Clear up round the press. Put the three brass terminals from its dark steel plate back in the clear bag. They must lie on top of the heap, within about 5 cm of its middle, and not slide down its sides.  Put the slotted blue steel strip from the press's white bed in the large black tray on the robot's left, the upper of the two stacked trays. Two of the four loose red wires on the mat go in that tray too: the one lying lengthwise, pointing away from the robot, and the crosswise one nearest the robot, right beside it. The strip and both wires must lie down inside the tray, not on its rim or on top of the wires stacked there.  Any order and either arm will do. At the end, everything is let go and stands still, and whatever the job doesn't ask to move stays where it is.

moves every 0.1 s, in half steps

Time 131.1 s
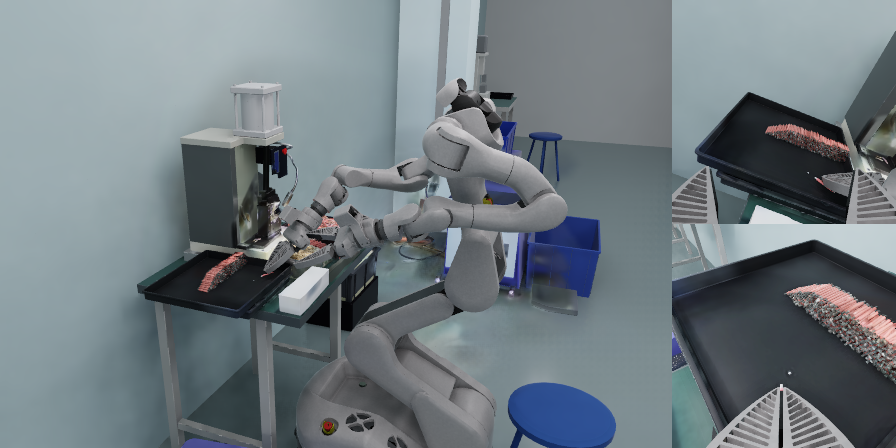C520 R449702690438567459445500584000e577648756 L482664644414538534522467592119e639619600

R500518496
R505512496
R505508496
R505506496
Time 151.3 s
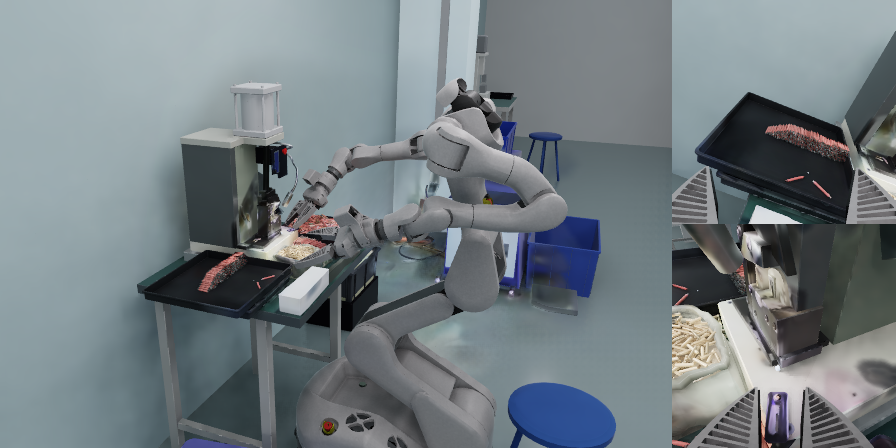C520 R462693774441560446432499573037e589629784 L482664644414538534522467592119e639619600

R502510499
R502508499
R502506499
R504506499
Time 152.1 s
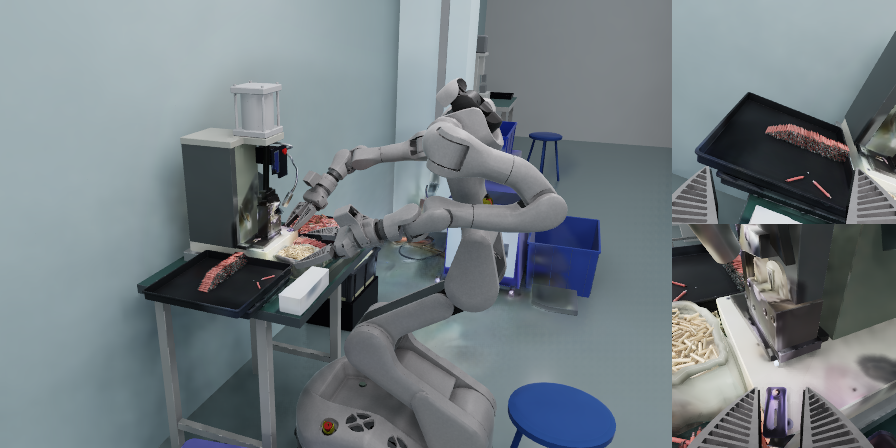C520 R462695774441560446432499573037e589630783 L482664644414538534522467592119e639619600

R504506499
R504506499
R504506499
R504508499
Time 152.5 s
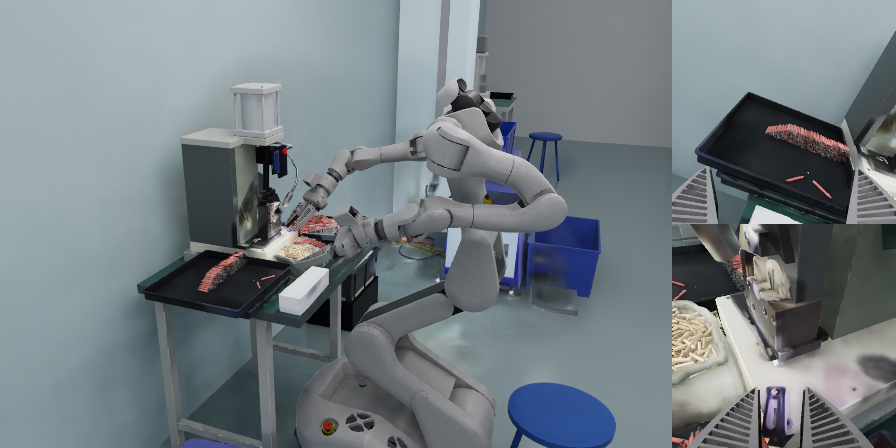C520 R462695774441560446432498573037e589630783 L482664644414538534522467592119e639619600

R500500500
hold
hold
hold
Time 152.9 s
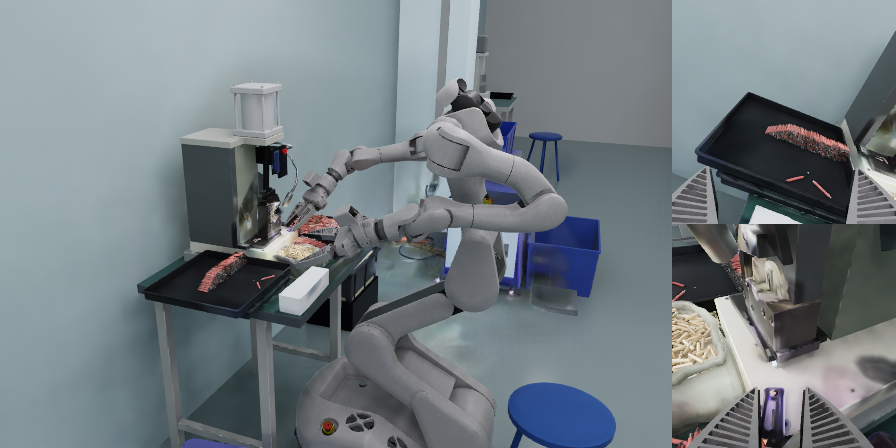C520 R462695775441560446432499573037e588630783 L482664644414538534522467592119e639619600

R504504499
R503504501
hold
hold
hold
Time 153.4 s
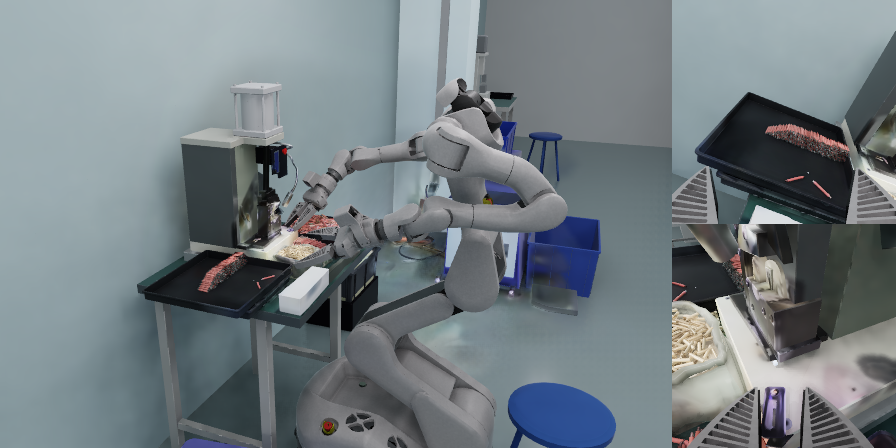C520 R462695775441560446432499573037e588630783 L482664644414538534522467592119e639619600

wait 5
R502504499501500502495
R503504501501500502495
R504504499500500500493
R504504499499500498493
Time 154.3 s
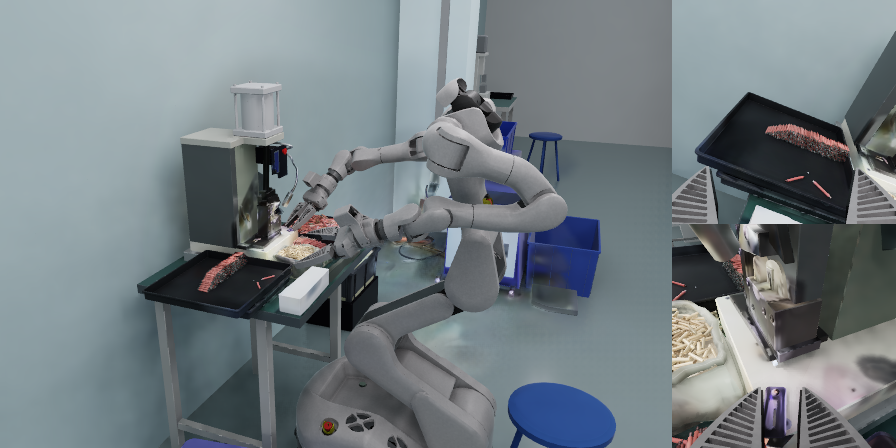C520 R462695774441559446432498573030e588630783 L482664644414538534522467592119e639619600

R503504501500500500493
R501502502500502500493
R501504502500502500493
R500504504500502500493
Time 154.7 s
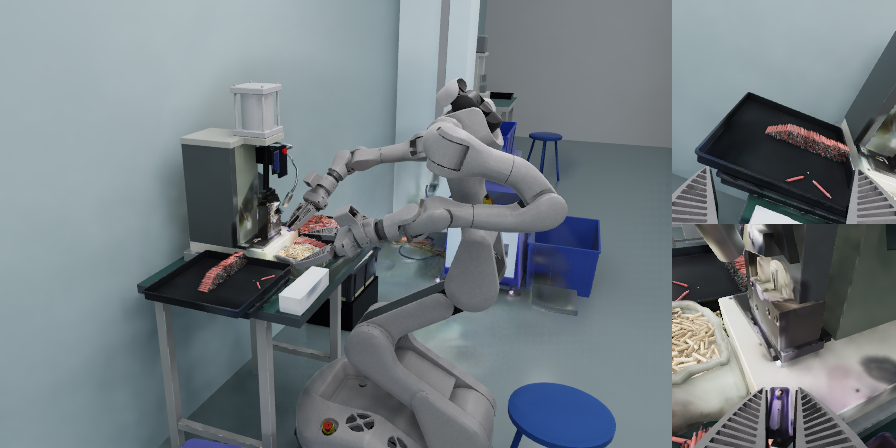C520 R462695774441559445431499573023e589630783 L482664644414538534522467592119e639619600

R498504505500502500493
R498504505502502499493
R499500509502502499493
R499500509502502499493
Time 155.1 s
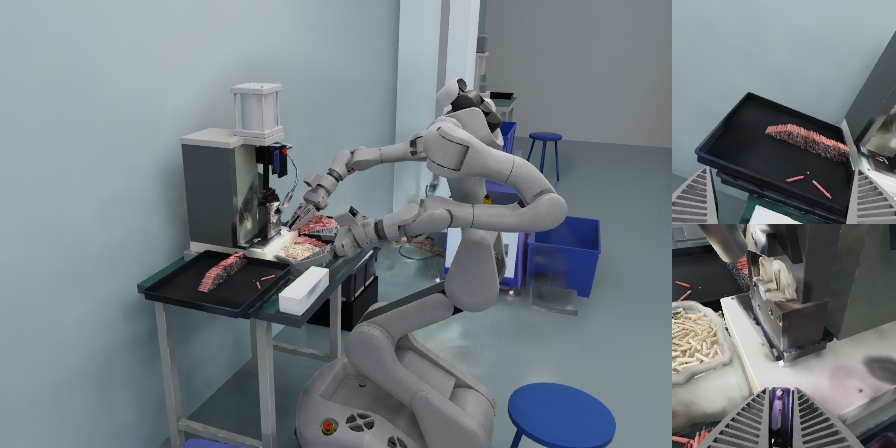C520 R463695773441560445431499572018e589630783 L482664644414538534522467592119e639619600

R497500508503502501495
R497500508501502502495
R498502507500502500507
R498502507
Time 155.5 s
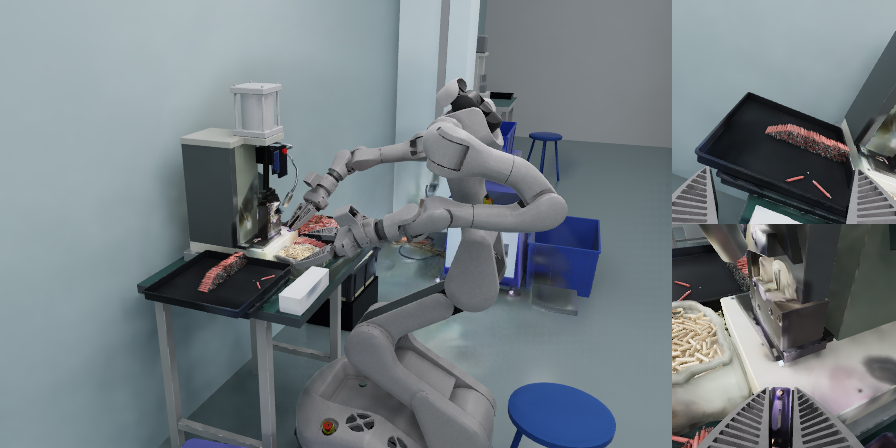C520 R463695773441560445431499572018e589630783 L482664644414538534522467592119e639619600

R498500507
R498500507
R506478504
R515456500
R527454464501504502500
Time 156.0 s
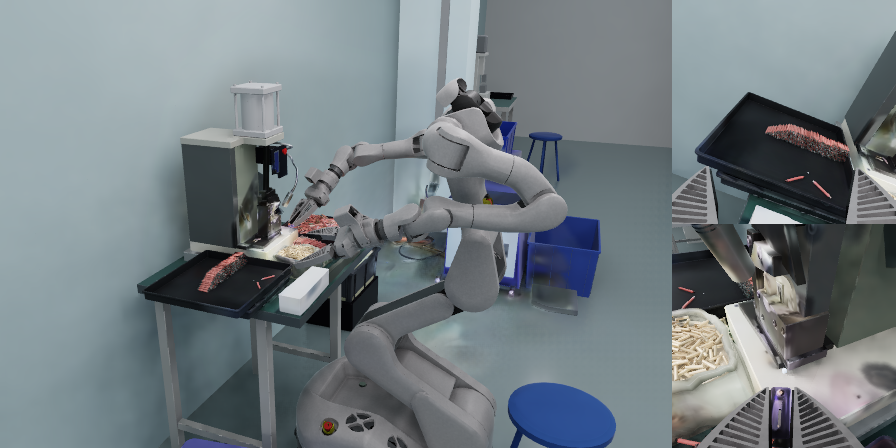C520 R464689772440559446432498573018e593628786 L482664644414538534522467592119e639619600

R534468429
R530494390501504497500
R512504373499508498500
R501504360499506498500
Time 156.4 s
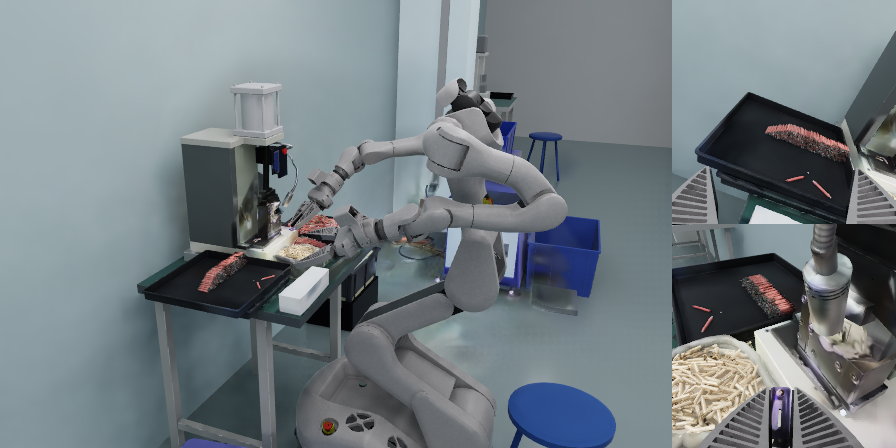C520 R467687750438560449436498577018e603627787 L482664644414538534522467592119e639619600

R495506360499506498500
R471504361497506499500
R456508365497506499500e445564446
R431508372496506501500e421568430
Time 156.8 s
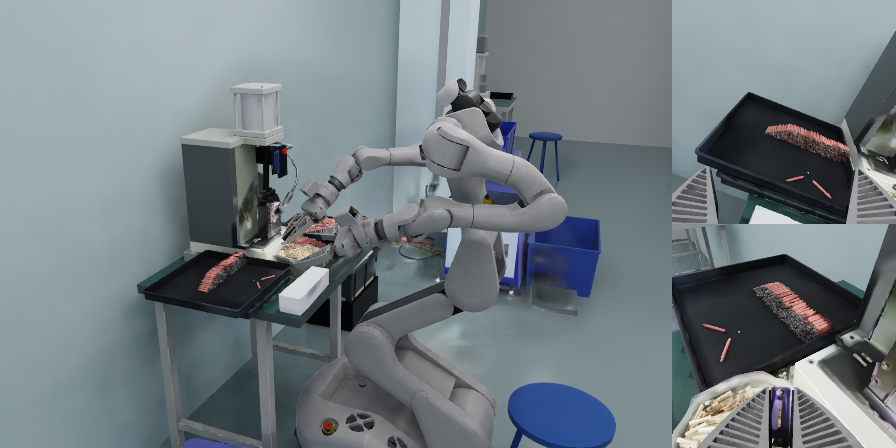C520 R460690725436561453440499580018e596636780 L482664644414538534522467592119e639619600

R416510378496506501500
R412512391498506501500
R409504400499506503500
R423516418
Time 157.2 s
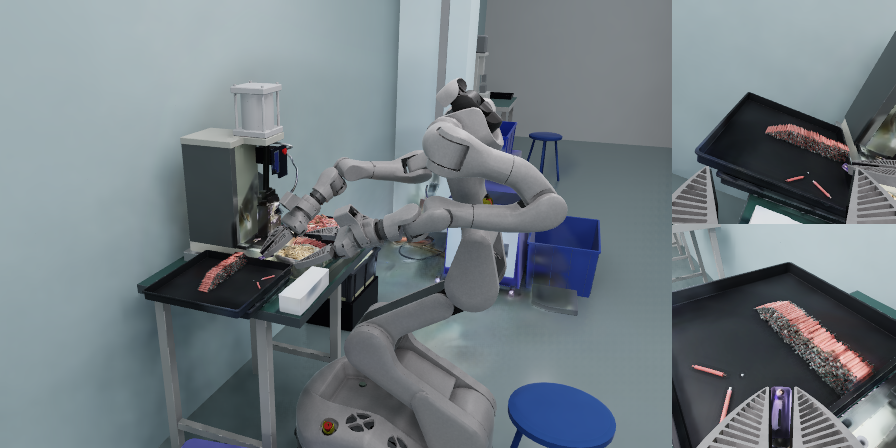C520 R444695704434561455443499582018e580644765 L482664644414538534522467592119e639619600

R440528433498504501500
R462534463
R481538479
R491530495
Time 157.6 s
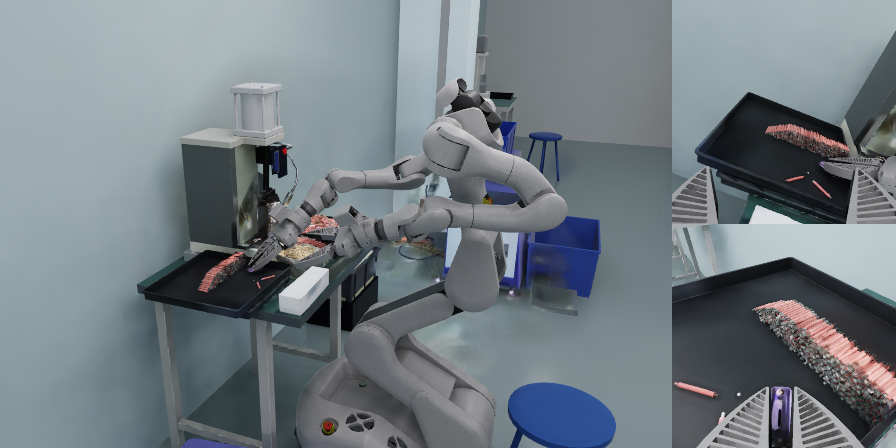C520 R437702698433560457445499583018e574646757 L482664644414538534522467592119e639619600

R500520496
R501510497
R501504497
hold
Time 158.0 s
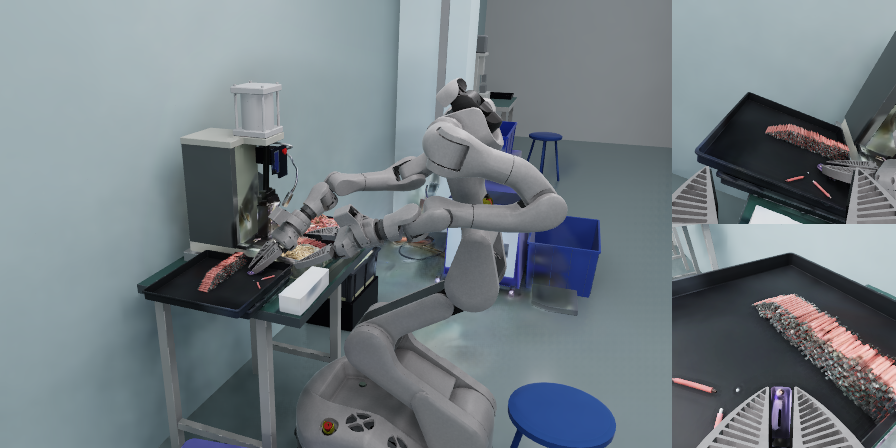C520 R437704698433560457445499583018e574647756 L482664644414538534522467592119e639619600

hold
R501500497498500501514
R501498497498500501513
R503476501498502501508 L487504522496510501460e469526448
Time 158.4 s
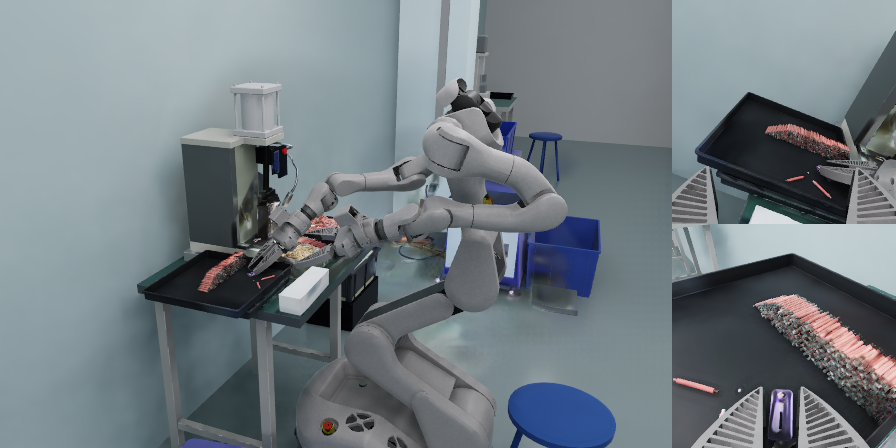C520 R437703697433560456445500583029e575647756 L481664644414538534522467592109e636621598

R504452505499506503500 L474510544494520502460e440556425
R517426517500514504500 L459514581491534506460
R532412522500518504500 L444516599490542506460
R565426541499518503500 L432514617488550509460
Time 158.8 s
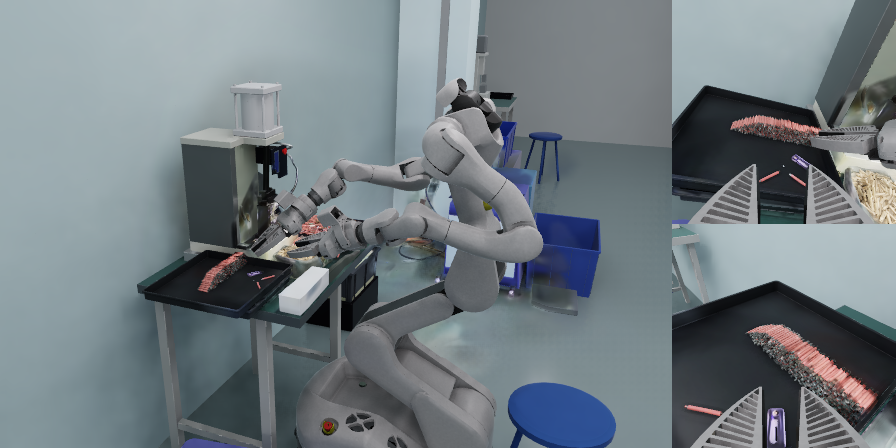C520 R441686701427557463454498589030e581648759 L473669660424539552545474586034e616637585

R589444557497518503500 L426512623487554510479
R607476570499518503500 L423512622485554510494
R614494571501518502500 L422512619485554512500
R616500573500518500500 L422512619485554512500
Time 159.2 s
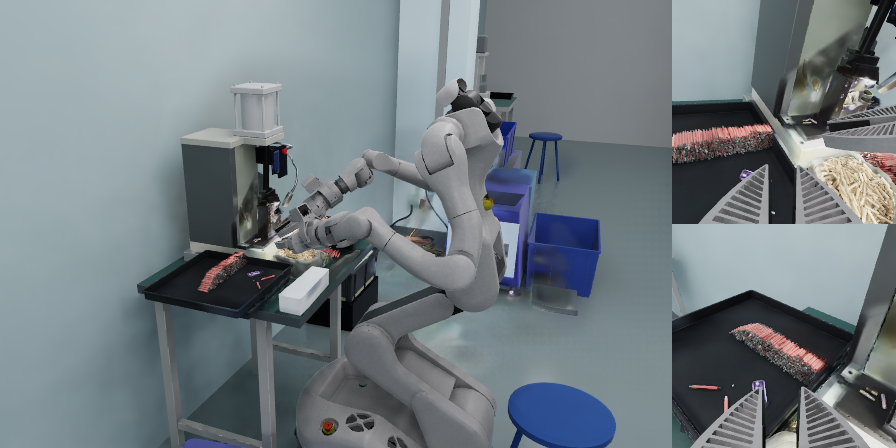C520 R460677717420553473467498594030e602650764 L461675686447542574576483563020e574650578

R618498570498518501500 L418512614483552511500
R617498568499518503500e649480508 L411508608484550513500
R619502563498516501500e655466500 L405504604484550515500
R620504560497516499500 L405500597486546514500
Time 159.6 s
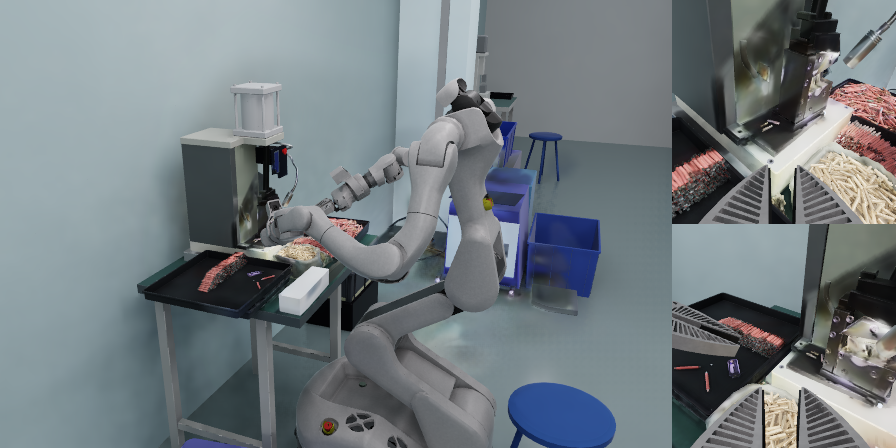C520 R480672734414549485481497598030e631645766 L449682711477549584595492531020e533642583

R621504558496516500500 L403492592488544513500
R618508550495514498500 L416492582492536512500
R615512547495514498500 L427490576494528511500
R598508541495512498500 L456500564498514507500
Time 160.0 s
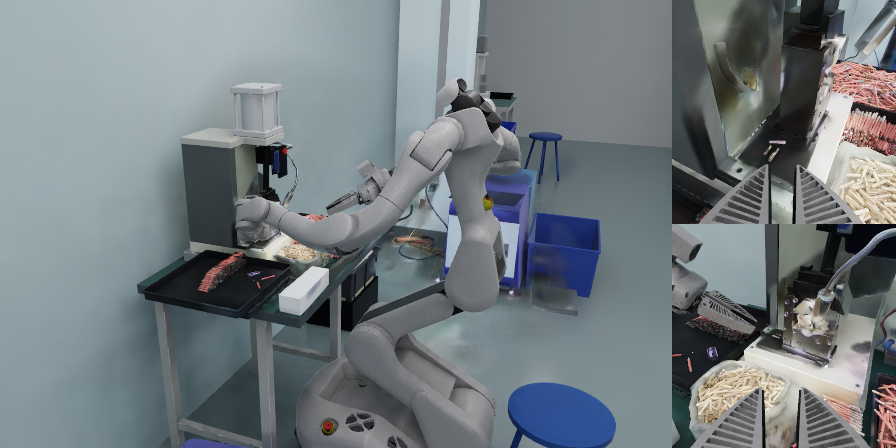C520 R500669748412547494491497600030e658634759 L437686726495554584600499507020e508630600

R586506537495512498500 L473502551502504506500
R564502531496510500500 L492514533
R551500525496508501500 L495510521
R533496517 L495502510
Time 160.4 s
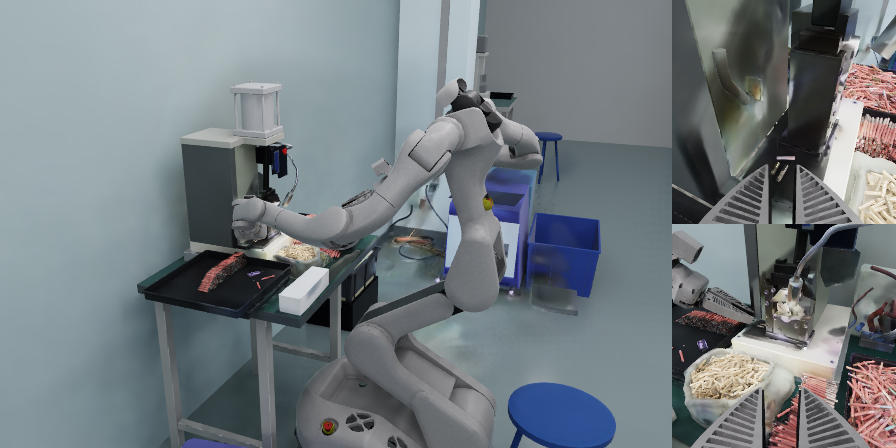C520 R512669754411546498497500600030e671626749 L435688732495553584600500506020e505629606

R521498509500504500500 L498500505
R509496505
R501496504
R500494504
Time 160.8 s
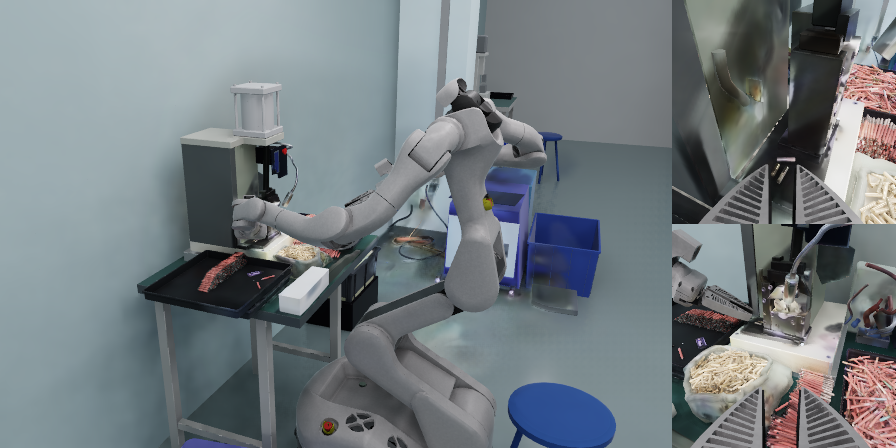C520 R514669755412547499498500600030e673625747 L435688732495553584600500506020e504629606

R499494503
R499494503
R499496503
R499498503
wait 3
L500502504
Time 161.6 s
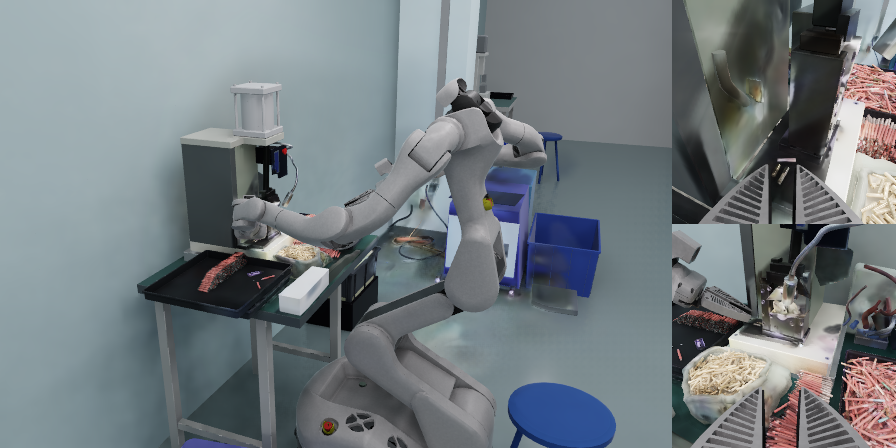C520 R514669755411546499499499600030e673625747 L435688733495553584600501506020e504629607

L499504509
L498504511
L498502507
L498502507
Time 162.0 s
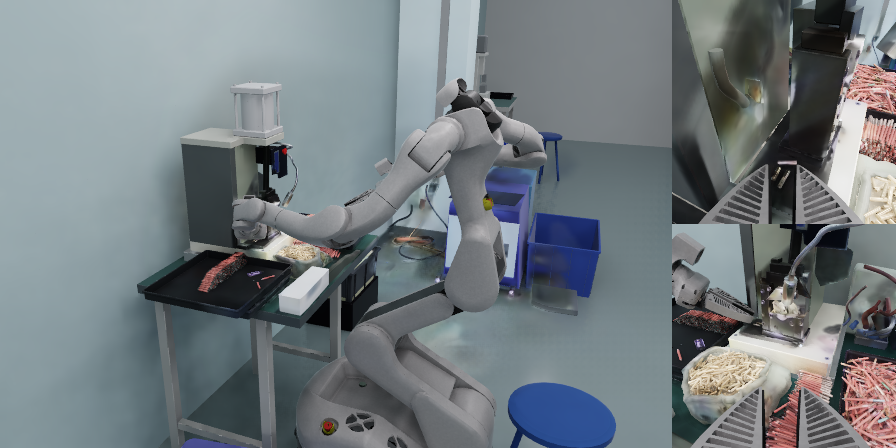C520 R514669755411546499499499600030e673625747 L434689734495554584600501506020e504628608

L499504509
L498502511
L498502507
L498502507
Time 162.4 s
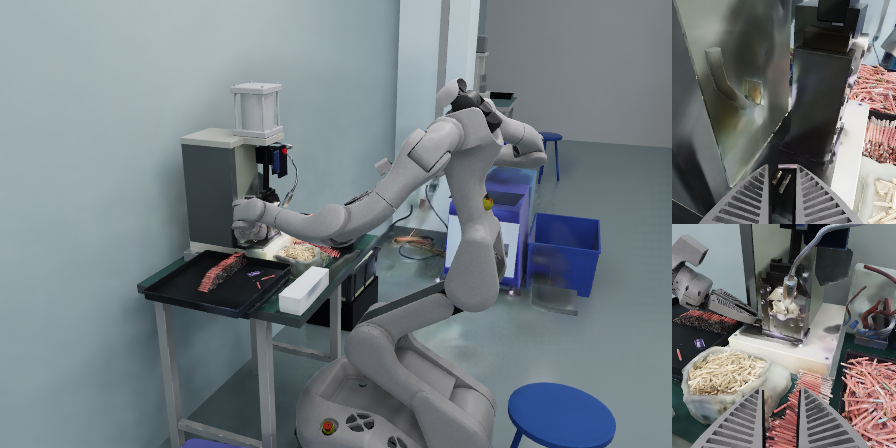C520 R514669755411546499499499600030e673625747 L434689736495554584600501506020e503628610

L498506507
L499508509
L500504504
L501504502
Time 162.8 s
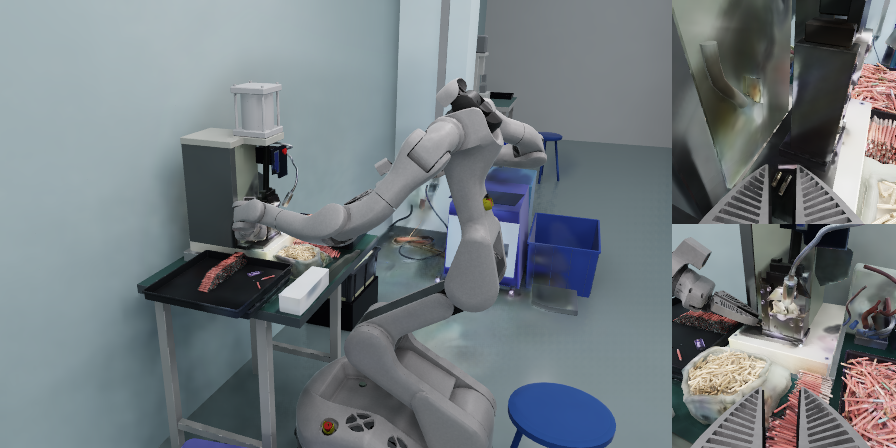C520 R514669755411546499499499600030e673625747 L434691737495553584600501506020e503628611

L500508500
L500508500
L500506500
L500504500
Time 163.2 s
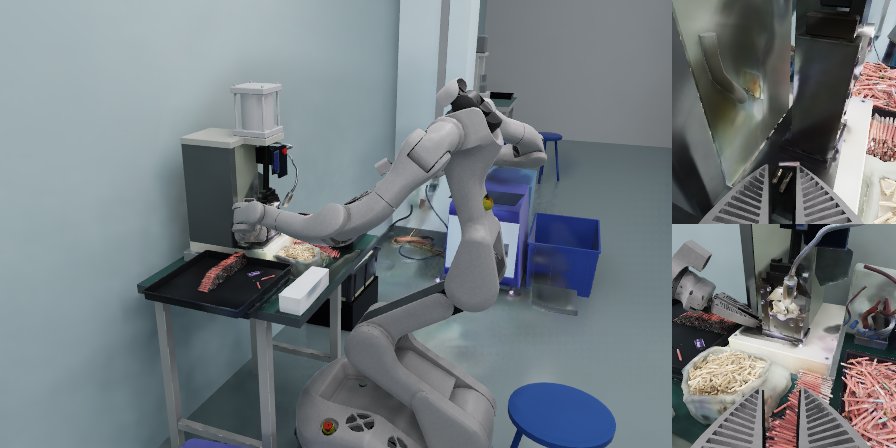C520 R514669755411546499499499600030e673624747 L434692737495553584600501506020e503628612

L500504500
L500504500
L502504499
L501506497
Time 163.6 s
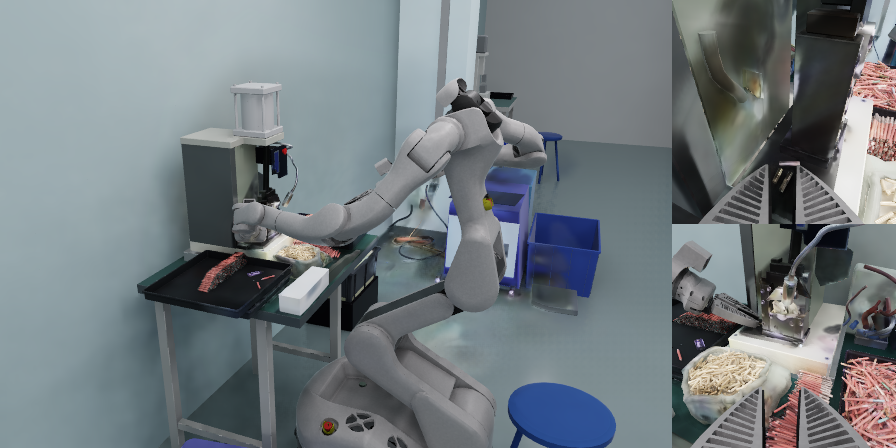C520 R514669755411546499499499600030e673624747 L434692737495553584600501506020e503628612

L501506497
L501508497
L501510497
L500500500
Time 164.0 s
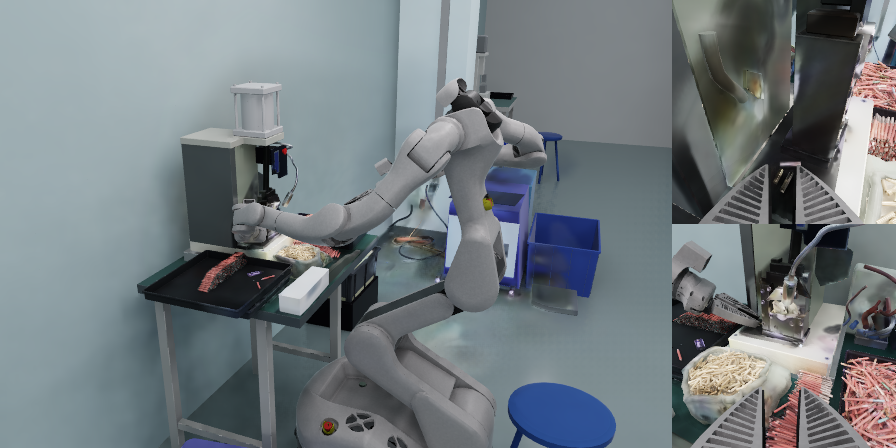C520 R514669755411546499499499600030e673624747 L434692737495553585600501506020e503628612

L500500500500500500500
hold
hold
L501504497
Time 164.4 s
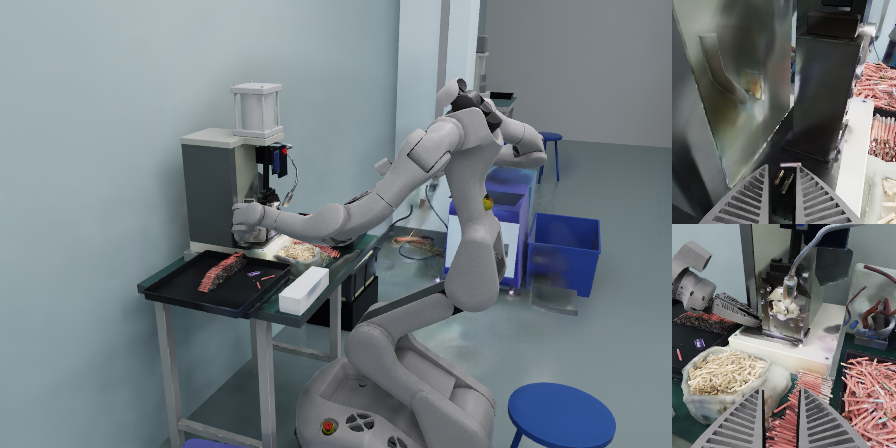C520 R514669755411546499499499600030e673624747 L433692737494553585600502506020e503628612

L501504497
L501504497
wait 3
L501504497500500500495
L499504498500500500495
L499504498500500500493
L497504499499498498493
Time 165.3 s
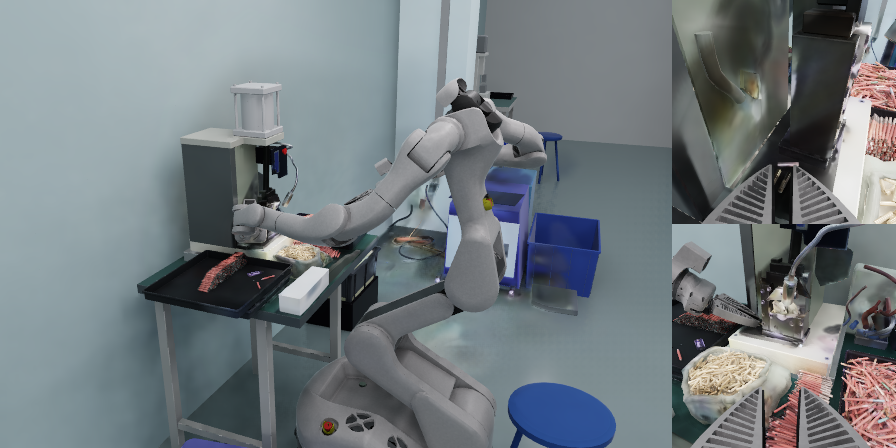C520 R514669755411546499499499600030e673624747 L434692737495552585600501505012e503629612

L497504497497498499494
L497502497498498501495
L495502498498500501495
L497502497
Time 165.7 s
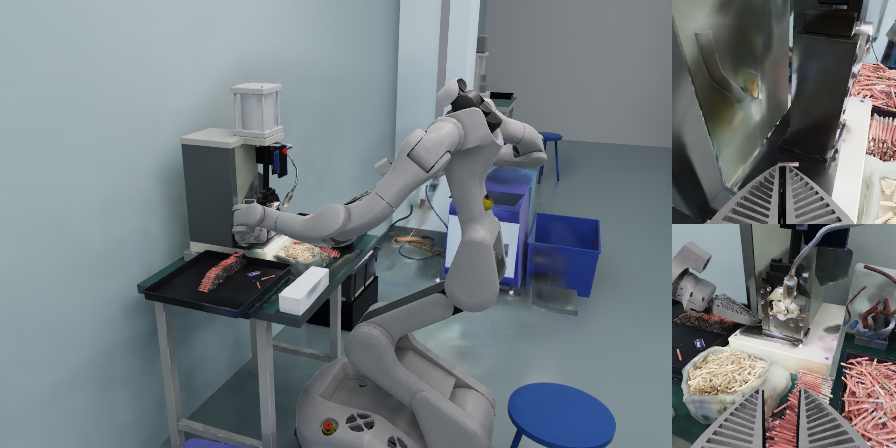C520 R514669755411546499499499600030e673624747 L434692737495553585600501505003e503629612

L497502497
hold
hold
L505486490
L510468481
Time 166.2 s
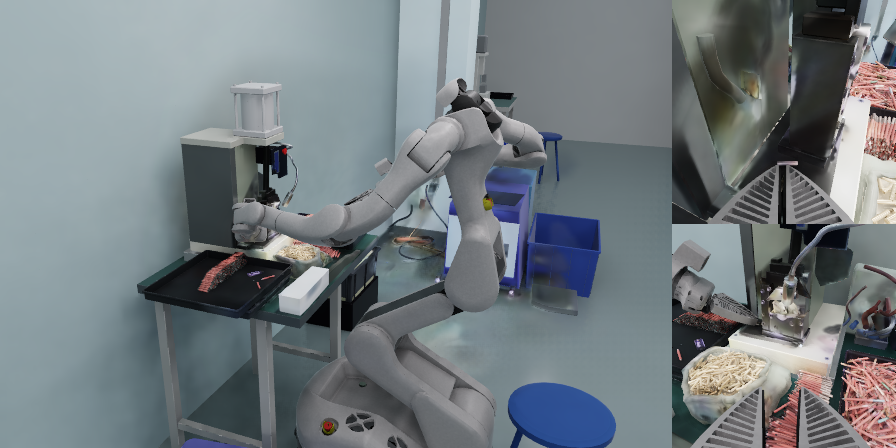C520 R514669755411546499499499600030e673624747 L434691736495553585600501505003e504629610

L545470483496496500500
L583484487493494498500
L612500489490494495500
L620504488490494495500
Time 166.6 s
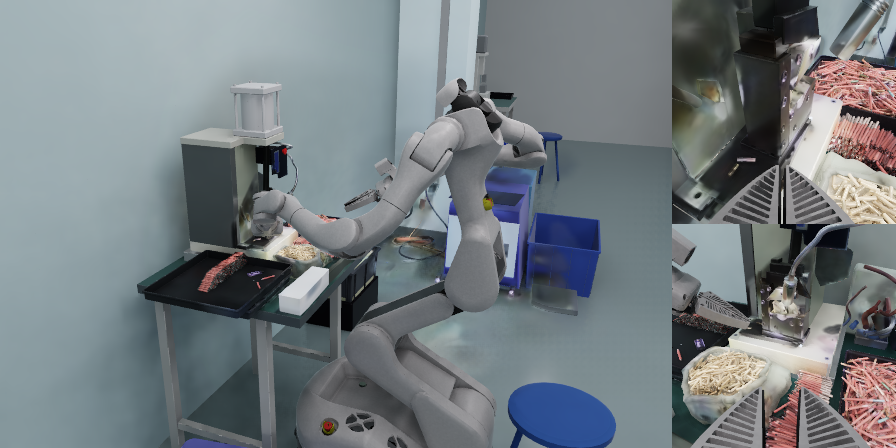C520 R514669755411546499499499600030e673624747 L449687733491558581599501510003e512635601

L617502491490494495500
L613504492490494495500
L596504493490496497500
L584508495492496497500
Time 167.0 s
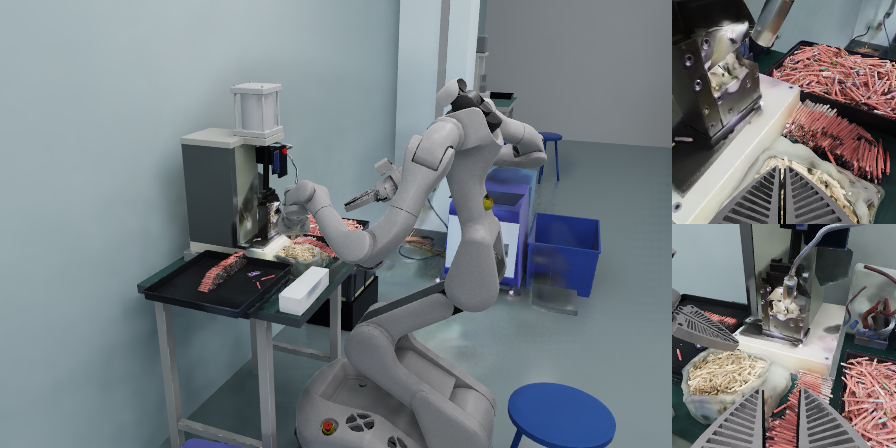C520 R514669755411546499499499600030e673624747 L469688731488564576599500515003e520642597

L556520500
L533530502
L513524501
L508516503
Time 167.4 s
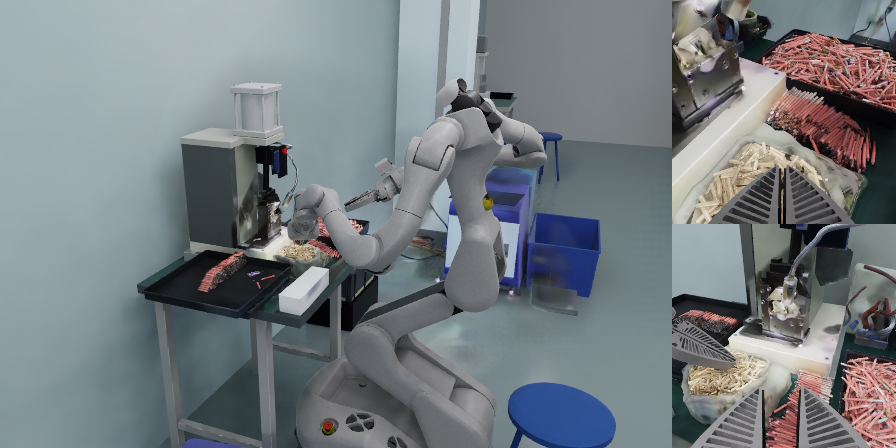C520 R514669755411546499499499600030e673624747 L475693731489565575599499515002e524644596

L503506503
hold
L501496504
L501496504
L501496504
L501496502
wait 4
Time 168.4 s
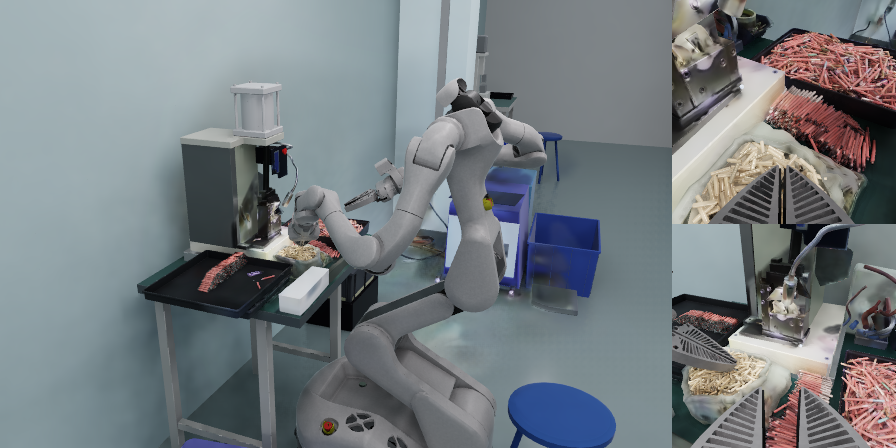C520 R514669755411546499499499600030e673624747 L475694731489565575599500515002e524645596

L500498500500500500515
L500498500500500500515
L498478494500500500510
L494458490
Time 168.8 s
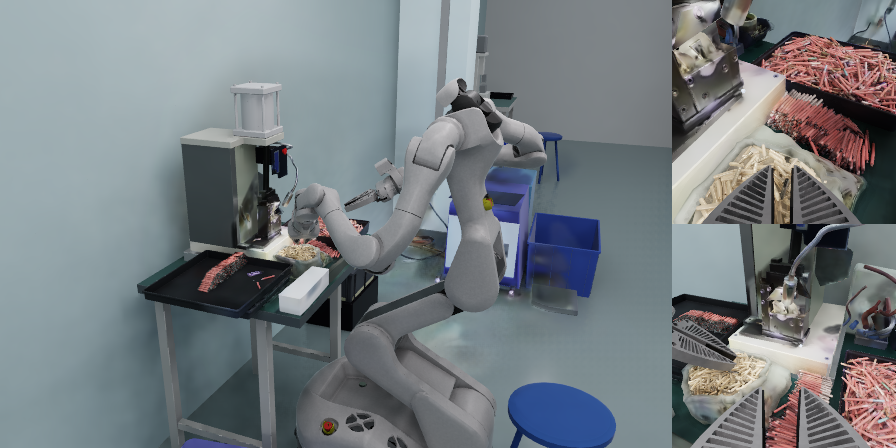C520 R514669755411546499499499600030e673624747 L475690731488565576599500515015e523643596

L457456489502506499500
L423464489504510500500
L382470490505510502500
L374478496505514502500
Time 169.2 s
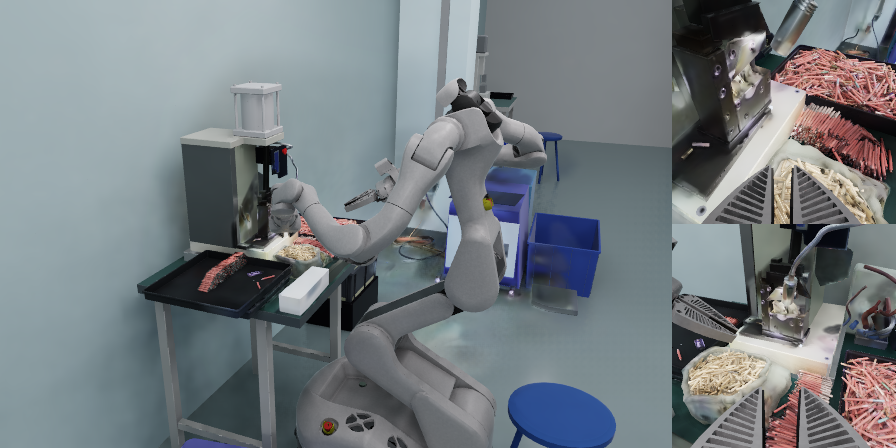C520 R514669755411546499499499600030e673624747 L459685730495562578600499508015e513635597

L372480496505514502500
L374478498505512502500
L393486507505510502500
L412492517505508502500
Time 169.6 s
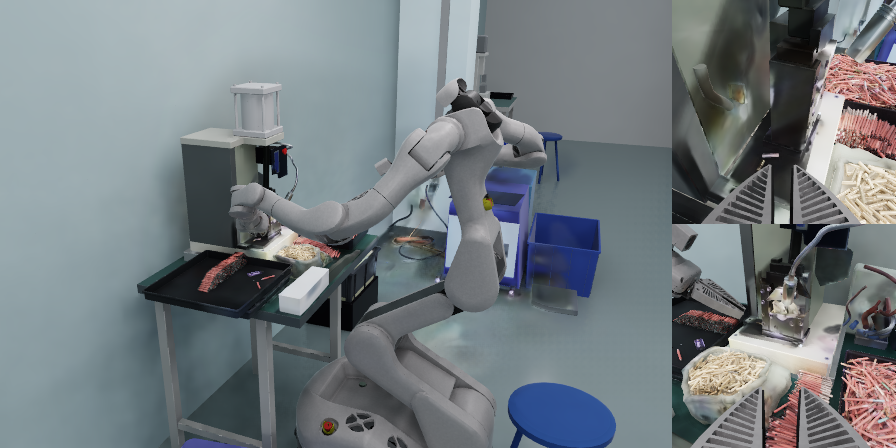C520 R514669755411546499499499600030e673624747 L437684730501560580600499499015e501624606

L450508526
L478516532
L498520527
L498512518
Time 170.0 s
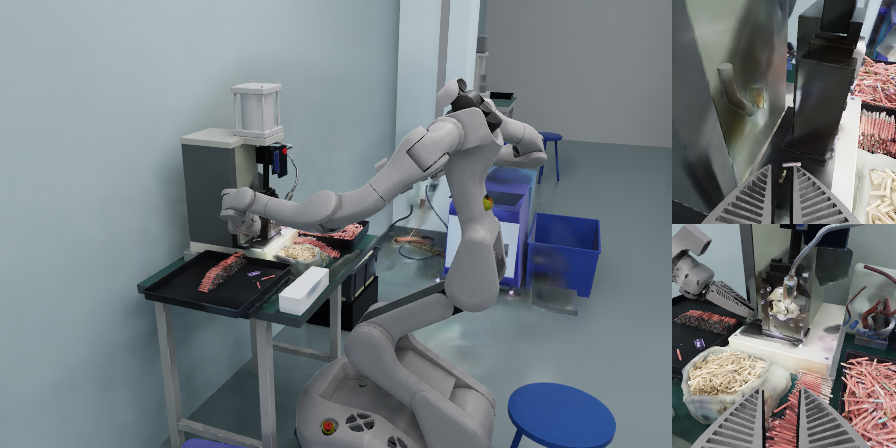C520 R514669755411546499499499600030e673624747 L432687735502559581600500498015e498620615

L499506509e494490507
L501504502e496490500
L493498494
L497500497
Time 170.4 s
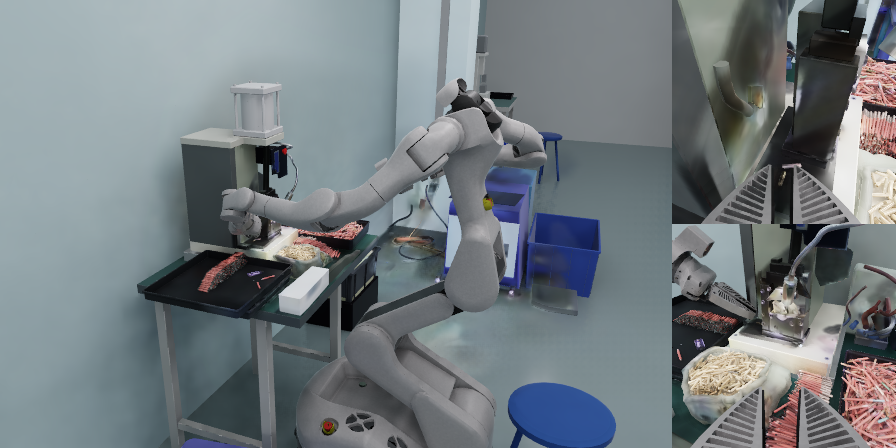C520 R514669755411546499499499600030e673624747 L432687735502559581600500498015e497619615

hold
hold
L499502503
L498504507
L501506513
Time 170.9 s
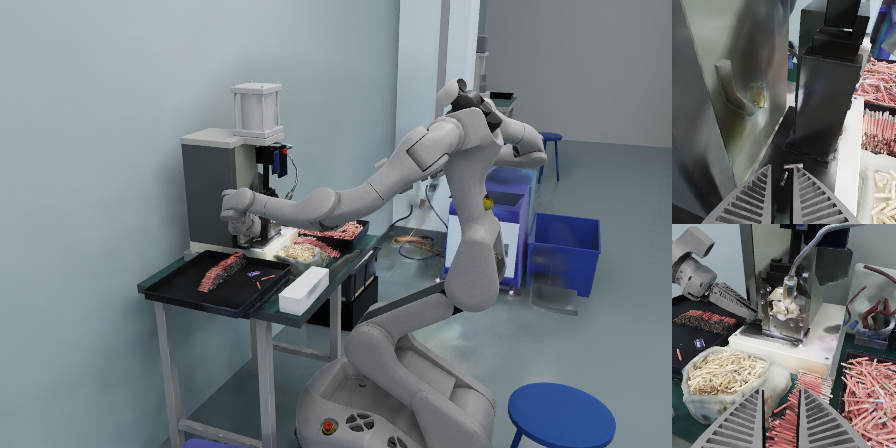C520 R514669755411546499499499600030e673624747 L432688736502559581600500498015e497618616

L502504510
L502504510
L502506510
L502508510
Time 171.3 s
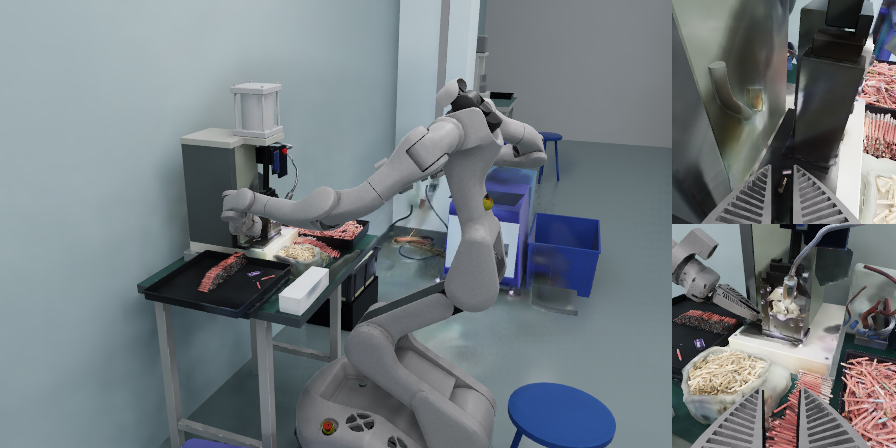C520 R514669755411546499499499600030e673624747 L432689738502559581600499498015e497618618

L501506508
L501508508
L499510509
L499510509
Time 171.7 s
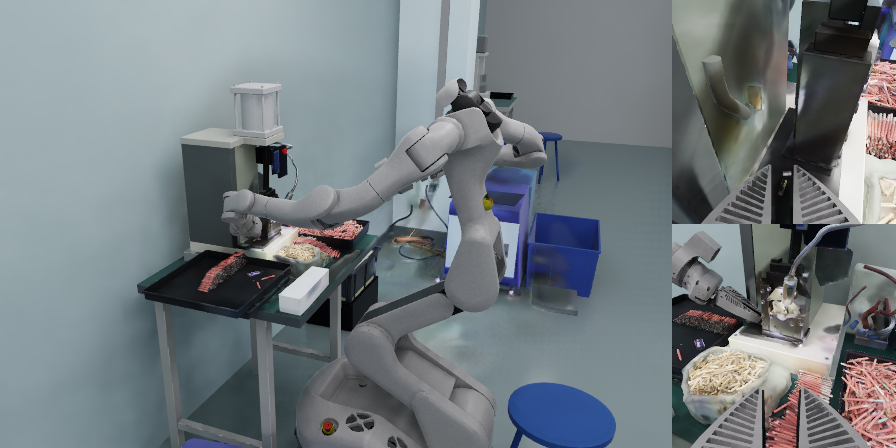C520 R514669755411546499499499600030e673624747 L432690739502559581600499498015e497618619

L500506506
L501508504
L501512502
L501512502
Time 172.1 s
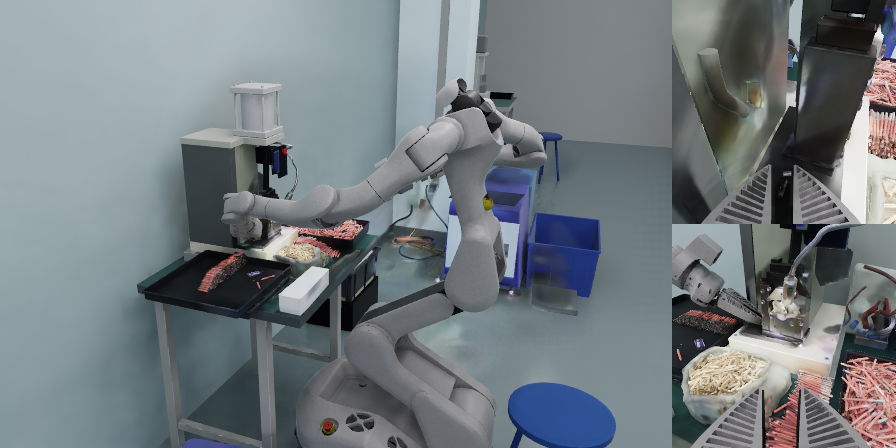C520 R514669755411546499499499600030e673624747 L432691740502559581600499498015e496618621

L500508500
L500506500
L502506499
L502506499
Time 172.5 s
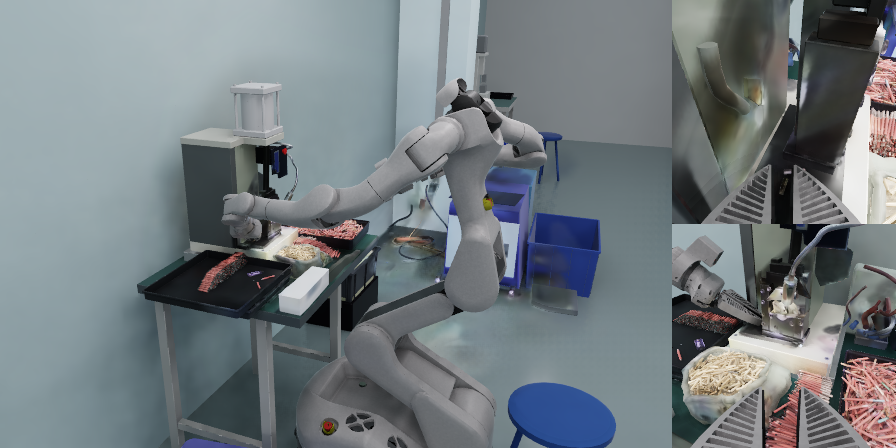C520 R514669755411546499499499600030e673624747 L432692740502559581600500498015e496618621

L502506499e496492500
L502508499e496492500
L500500500
L500500500
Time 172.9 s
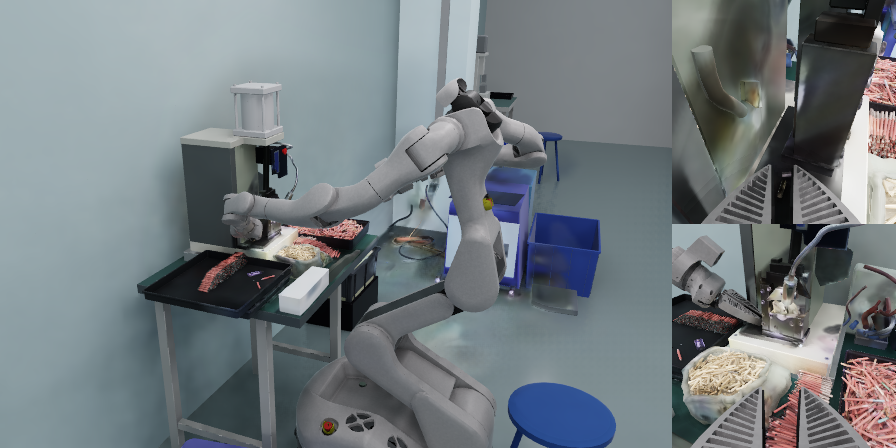C520 R514669755411546499499499600030e673624747 L432692741502559581600500497015e496617621

L504504500
L506508500
L501506497
L501506497
L501506497
L501506497
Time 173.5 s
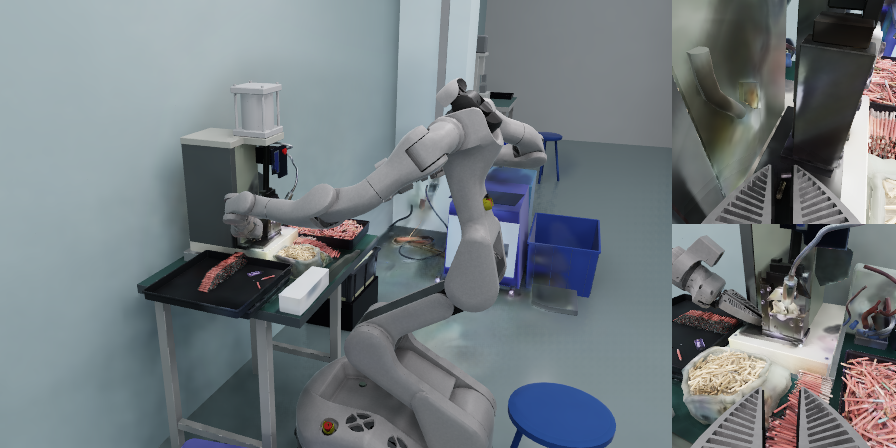C520 R514669755411546499499499600030e673624747 L433692741502559581600500498015e496617621

L501504497
L502504499
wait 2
L502504499502500499495
L502504499502500499495
